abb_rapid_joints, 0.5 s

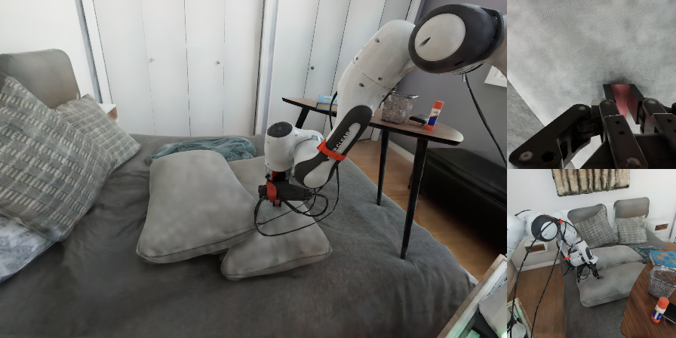R joints 5 48 4 -103 -52 153 93, 658 66 -302, 22 -28 -93, 63 77 -9, 20. Camera 66 637 239, 71 -54 -45, -58 -81 6
MoveAbsJ [4.5,47.9,3.7,-103.3,-51.6,153.3,92.6], vmax, fine, tool0;
g_MoveTo 19.6;

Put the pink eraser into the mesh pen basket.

MoveAbsJ [-0.5,34.9,8.0,-111.5,-46.4,149.3,83.0], vmax, fine, tool0;
g_MoveTo 0.4;
